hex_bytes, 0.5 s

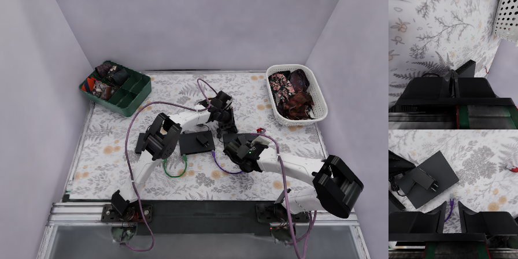R 225 900 399, 38 71 60, 85 0 -53, 30. L 176 930 561, 63 75 17, 77 -62 -13, 0. Camera 950, -2 85 52, 100 2 0

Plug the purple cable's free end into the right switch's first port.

7C07F783280F7F17FCABC7FA802809800800800FFF
